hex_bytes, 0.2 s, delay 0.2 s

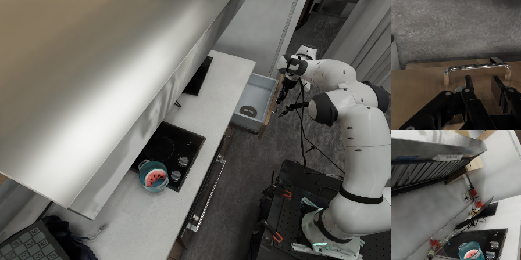R 511 940 861, -15 98 -15, -39 -20 -90, 30. Camera 1065, 0 83 56, 100 0 0

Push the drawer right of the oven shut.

6D27F482E84A7457E3AA1
